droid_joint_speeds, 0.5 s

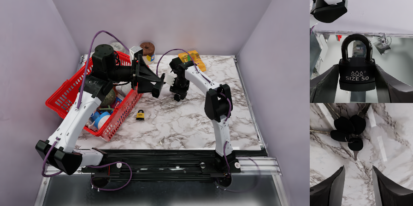R joints 25 129 112 -66 2 -49, 414 -142 62, 11 2 -99, 96 -27 10, 41. L joints -24 75 84 -16 65 -84, 205 29 449, 1 -100 -7, 0 -7 100, 53. Camera -147 38 932, 49 -1 -87, 0 -100 1

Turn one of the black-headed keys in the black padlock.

[0.00, 0.02, -0.06, 0.08, 0.00, 0.01, 0.62, 0.00, 0.00, 0.00, 0.00, 0.00, 0.00, 0.89]
